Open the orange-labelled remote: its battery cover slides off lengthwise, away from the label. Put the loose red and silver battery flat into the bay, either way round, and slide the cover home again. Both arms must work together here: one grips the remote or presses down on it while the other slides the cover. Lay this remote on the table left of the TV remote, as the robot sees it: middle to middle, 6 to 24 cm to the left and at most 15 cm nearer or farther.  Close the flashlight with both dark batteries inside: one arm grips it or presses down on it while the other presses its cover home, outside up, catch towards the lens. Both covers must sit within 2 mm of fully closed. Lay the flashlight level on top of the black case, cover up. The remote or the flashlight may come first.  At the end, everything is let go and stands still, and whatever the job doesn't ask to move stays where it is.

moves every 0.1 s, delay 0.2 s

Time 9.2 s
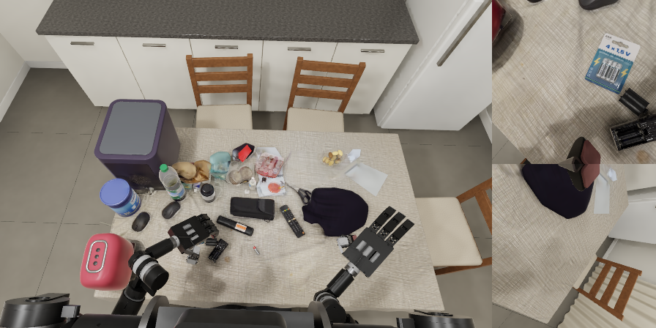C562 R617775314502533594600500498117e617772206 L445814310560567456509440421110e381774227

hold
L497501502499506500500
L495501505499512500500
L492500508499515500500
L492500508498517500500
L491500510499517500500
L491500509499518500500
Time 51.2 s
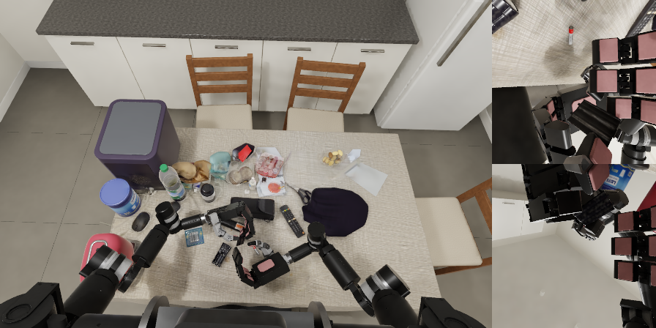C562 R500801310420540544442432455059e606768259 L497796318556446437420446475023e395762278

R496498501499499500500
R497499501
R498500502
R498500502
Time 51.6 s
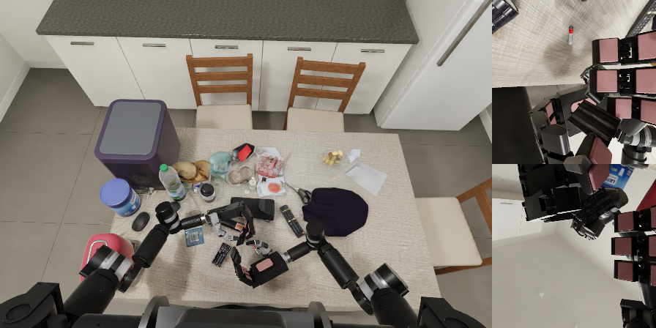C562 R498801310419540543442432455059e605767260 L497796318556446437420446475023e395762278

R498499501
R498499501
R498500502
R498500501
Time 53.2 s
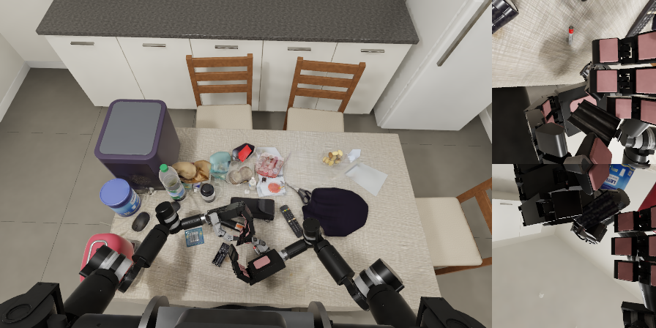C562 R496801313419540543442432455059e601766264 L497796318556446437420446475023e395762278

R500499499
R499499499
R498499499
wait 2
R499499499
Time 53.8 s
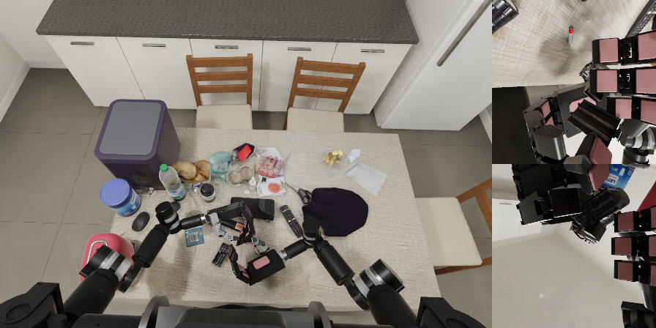C562 R495801312419540543442432455059e601766263 L497796318556446437420446475023e395762278

R498499499
hold
hold
hold
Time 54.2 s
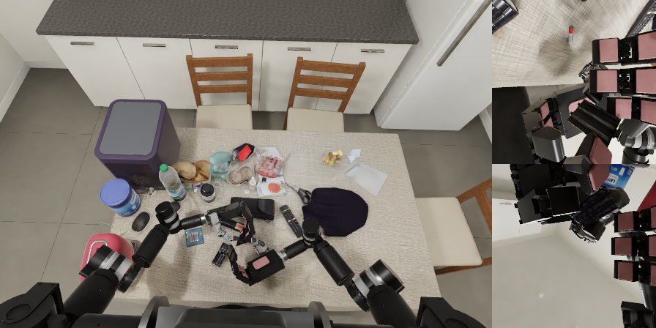C562 R495800312419540543442432455059e601766263 L497796318556446437420446475023e395762278

hold
hold
R499499500500499500485
R499499500500499500485
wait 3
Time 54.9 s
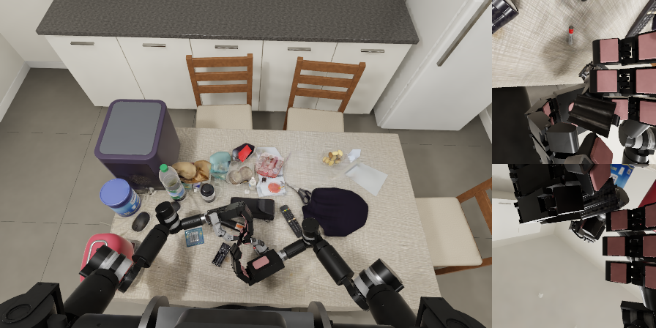C562 R494800312419540542443432455044e601766264 L497796318556446437420446475022e395762278

hold
hold
hold
hold
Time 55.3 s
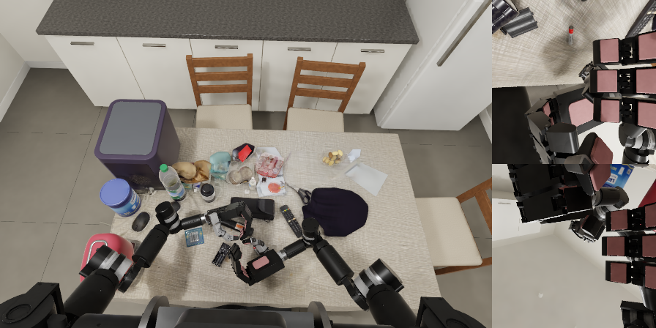C562 R494800312419540542443432455044e601766264 L497796318556446437420446475022e395762278

R498503495 L500500500500500500540
R496507490 L500500500500500500540
R497505493 L500500500500500500540
R500504493 L500500499501501500540
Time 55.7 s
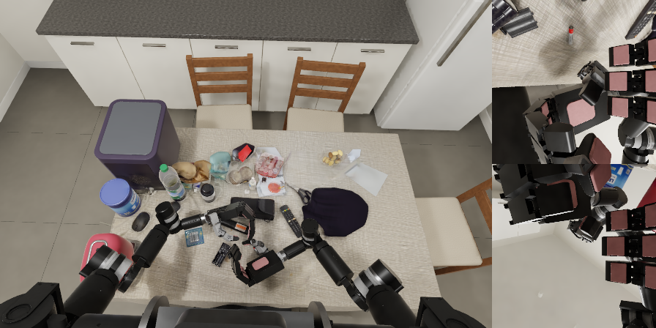C562 R494801311419540542443432455044e601766263 L497796318556446437420446475057e396762278

R501506490 L499500499501501500527
R501505491 L499499501500500500511
R506502494 L497500500502502501500
R512501495 L495501499504503502500
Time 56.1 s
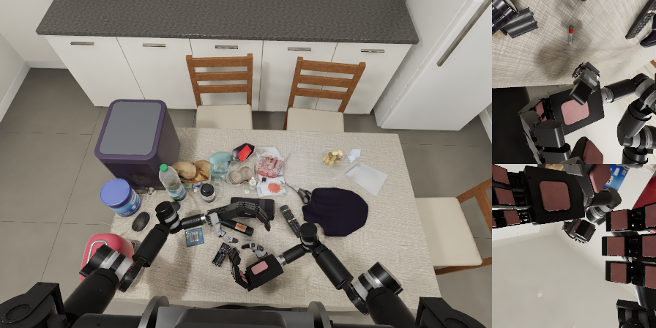C562 R493803307419540542443432455044e601767260 L497796318556446437420446475110e396761279

R514501496 L495500500504503502500
R511501496 L496500499503502502500
R511499498 L496500500503502502500
R513498500 L494501499504503502500
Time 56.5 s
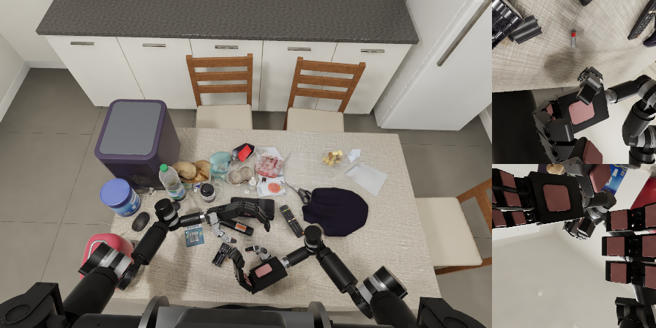C562 R497803305419540542443432455044e605769257 L495796318554450432420445476111e394761280

R514498500 L494500500504503502500
R514497500 L494500499504503502500
R513497500 L495500499504503502500
R513498500 L495501500503503502500
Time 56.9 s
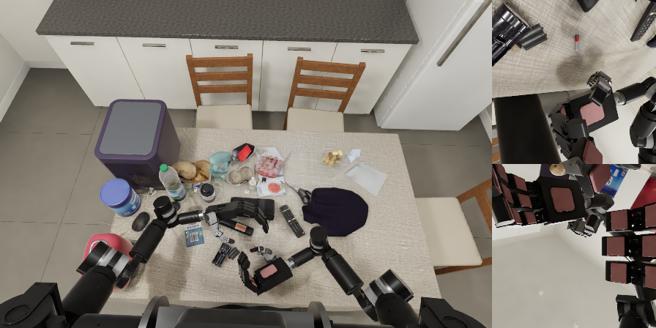C562 R503803304419540542443432455044e610769255 L493796318553456428421444476111e393760281

R512498500 L495501500503503501500
R512498500 L495500500503503501500
R513497500 L495499500503503502500
R514497500 L494500499504503502500
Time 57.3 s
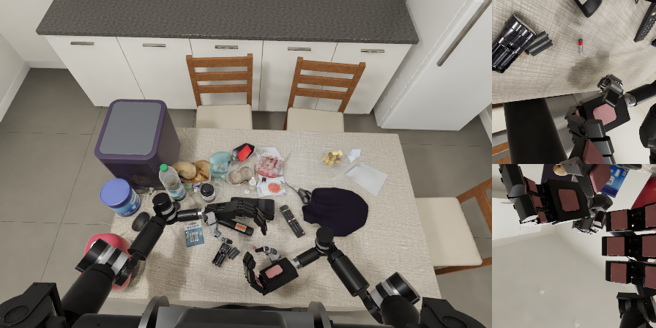C562 R508801303419540542443432455044e615770254 L491796318551460424421444477111e392759283

R514498500 L494501499504503502500
R513498501 L495501500504503502500
R513497501 L495500500504503502500
R514497500 L494500499504503502500
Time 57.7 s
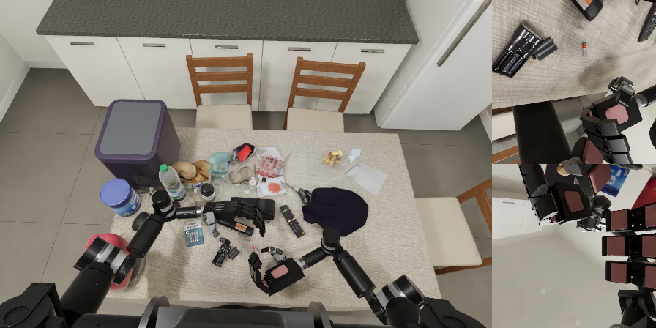C562 R513800303419540542443432455044e619770252 L489796317549465420421443477111e390759285

R510498500 L495500499503502502500
R510498501 L496500500503502502500
R513497501 L495501499504503502500
R514497500 L494500500504503502500
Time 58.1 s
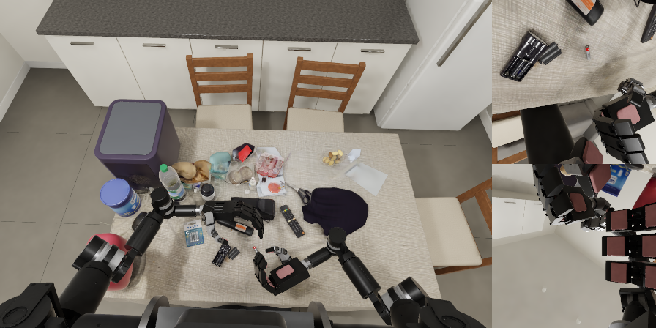C562 R519799303419540542443432455044e623769251 L487796317546472416422442477111e388758286

R513497500 L494500500504503502500
R513498500 L494500499504503502500
R514498500 L494500499503503502500
R514497501 L494501500503503502500
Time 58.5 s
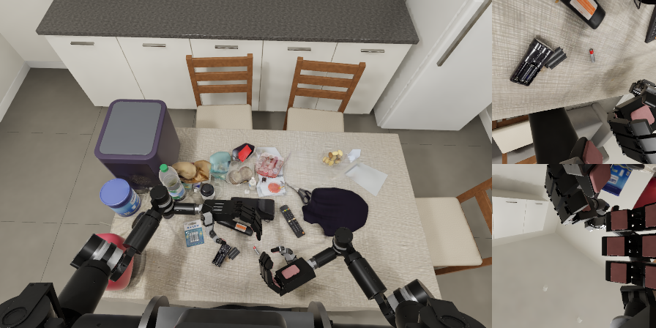C562 R525798303419540542443432455044e628769249 L485797317543478413423441476111e387757287

R510498501 L496501500503503501500
R510498500 L496500500503503501500
R513497500 L495500500504503502500
R514497501 L494500499505503503500
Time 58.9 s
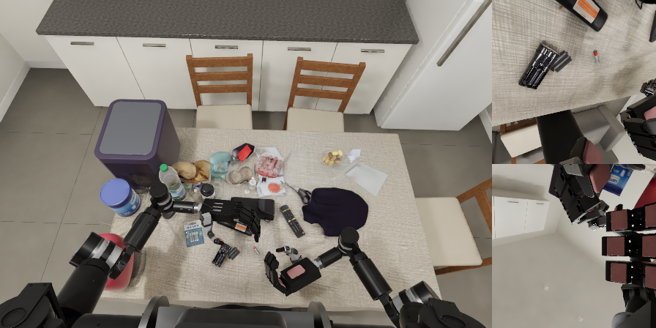C562 R530797303419540542443432455044e631768248 L483797317540483410423441477111e386756289

R513497501 L493500499504503503500
R513497500 L493501500504503502500
R514498500 L494501500504504502500
R512498500 L495500499503503502500
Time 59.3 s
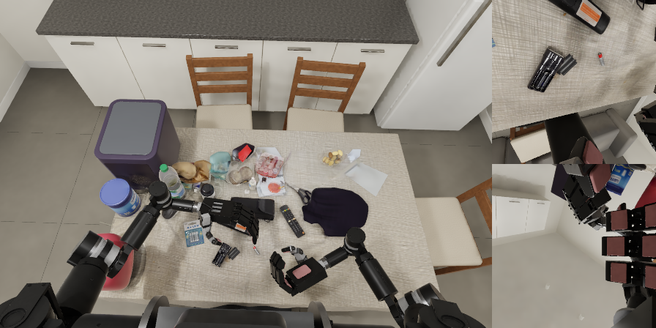C562 R535795302419540542443432455044e635767247 L481797316537489408424439477111e384756289

R511497501 L494501499505504502500
R513497501 L491503499507505503500
R514498500 L491502500507505504500
R513498500 L491502499507505504500
